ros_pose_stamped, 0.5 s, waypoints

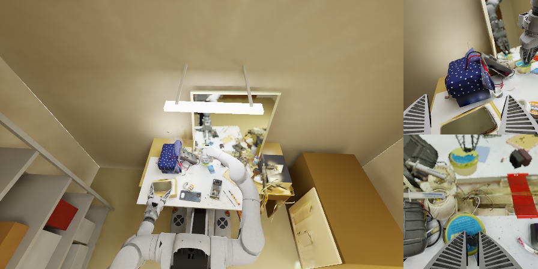R 694 -41 62, 39 -1 -92, -1 -100 0, 17. L 370 251 226, 94 -2 -34, -13 -95 -29, 119. Camera -96 -50 1313, 65 4 -76, 5 -100 -1
right_pose: {position: {x: 0.6942, y: -0.0411, z: 0.0620}, orientation: {x: 0.979, y: -0.006, z: 0.202, w: 0.002}}
right_gripper: {position: 0.0168}
left_pose: {position: {x: 0.3705, y: 0.2512, z: 0.2264}, orientation: {x: -0.807, y: 0.136, z: -0.568, w: 0.083}}
left_gripper: {position: 0.1187}

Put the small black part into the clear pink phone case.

right_pose: {position: {x: 0.6899, y: -0.0402, z: 0.0866}, orientation: {x: 0.979, y: -0.006, z: 0.202, w: -0.001}}
right_gripper: {position: 0.0116}
